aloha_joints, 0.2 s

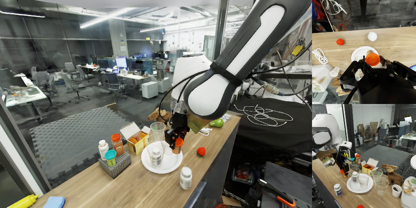R joints -4 8 7 -143 -5 158 10, 503 28 178, 12 -1 -99, 7 100 0, 51. Camera 267 383 541, 64 -66 -40, -73 -68 -5
[-0.069, 0.143, 0.117, -2.493, -0.089, 2.759, 0.177, 0.62]

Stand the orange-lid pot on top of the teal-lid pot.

[-0.020, 0.205, 0.125, -2.347, -0.108, 2.646, 0.295, 0.13]
